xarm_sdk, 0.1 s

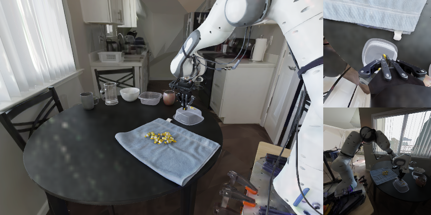R 565 -304 81, -1 0 -100, 100 -2 -1, 11. Camera 150 561 496, 52 -76 -40, -82 -57 1
arm.set_servo_cartesian([565.3, -304.3, 81.1, -179.6, -0.2, 88.6])
arm.set_gripper_position(107)

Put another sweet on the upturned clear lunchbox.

arm.set_servo_cartesian([575.9, -309.6, 75.5, -179.8, -0.1, 90.0])
arm.set_gripper_position(4)
